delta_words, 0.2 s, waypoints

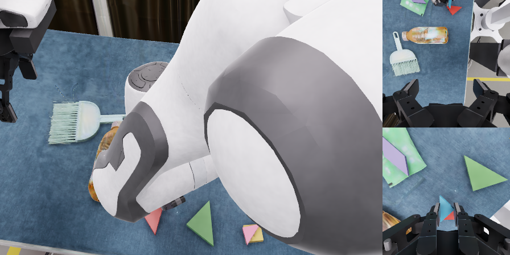R -54 764 413, -1 100 -1, 52 -1 -86, 21. L -264 524 458, 2 100 -4, -11 -4 -99, 85. Camera 820, 0 80 60, 100 0 0

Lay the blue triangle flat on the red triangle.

R left 12 down 1 near 18 cw 3 tipright 1 close 21 L open 1
